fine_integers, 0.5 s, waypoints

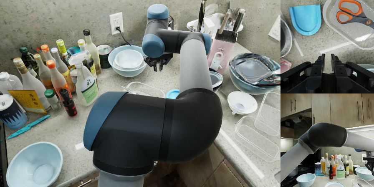R 756 -351 142, 6 -10 -99, 27 96 -8, 15. Camera 143 2 766, 60 -26 -76, -39 -92 0
75552,-35080,14212,4211,30385,-1463,1462

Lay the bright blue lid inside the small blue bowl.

70481,-40555,11165,15841,27156,35,1462
